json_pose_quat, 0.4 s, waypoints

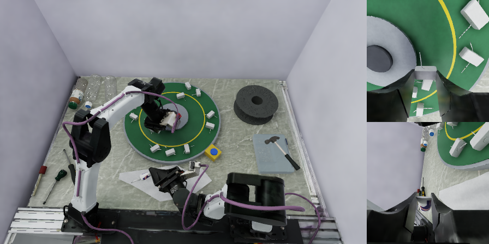R 169 71 115, 85 53 -9, 12 -35 -93, 26. L 378 78 73, -13 -37 -92, -92 39 -4, 38. Camera -104 -44 867, 54 2 -84, 3 -100 0
{"right": {"position": [0.169, 0.071, 0.115], "rotation": [0.519, -0.701, 0.235, -0.429], "gripper": 0.026}, "left": {"position": [0.378, 0.078, 0.073], "rotation": [0.158, 0.536, -0.820, 0.125], "gripper": 0.038}}

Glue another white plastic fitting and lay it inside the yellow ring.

{"right": {"position": [0.168, 0.072, 0.115], "rotation": [0.520, -0.702, 0.234, -0.427], "gripper": 0.020}, "left": {"position": [0.362, 0.075, 0.051], "rotation": [0.193, 0.529, -0.818, 0.114], "gripper": 0.000}}
